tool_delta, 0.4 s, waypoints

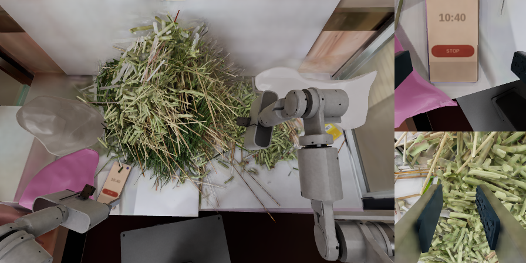R 147 681 262, -13 97 20, 24 -16 96, 30. L -341 701 35, 10 96 28, 95 0 -31, 94. Base. Camera 776, -3 94 35, 100 3 0

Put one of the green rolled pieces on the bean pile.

R507412520512491450499 L500500500500500500500 B500500500
